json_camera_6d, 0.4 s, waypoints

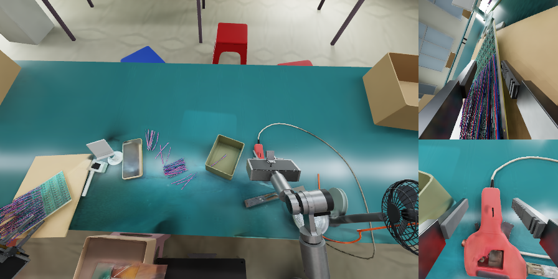R 219 56 746, 2 -36 93, 100 2 -2, 57. L -635 299 657, 37 -66 65, 36 75 56, 32. Camera 767, -1 -43 -90
{"right": {"position": [0.219, 0.056, 0.746], "rotation": [0.011, -0.934, -0.357, 1.000, 0.018, -0.017], "gripper": 0.057}, "left": {"position": [-0.635, 0.299, 0.657], "rotation": [0.853, -0.027, -0.522, 0.364, 0.747, 0.557], "gripper": 0.032}}

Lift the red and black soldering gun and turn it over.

{"right": {"position": [0.219, 0.057, 0.746], "rotation": [0.010, -0.935, -0.356, 1.000, 0.017, -0.017], "gripper": 0.057}, "left": {"position": [-0.600, 0.332, 0.634], "rotation": [0.852, -0.024, -0.523, 0.366, 0.742, 0.562], "gripper": 0.032}}
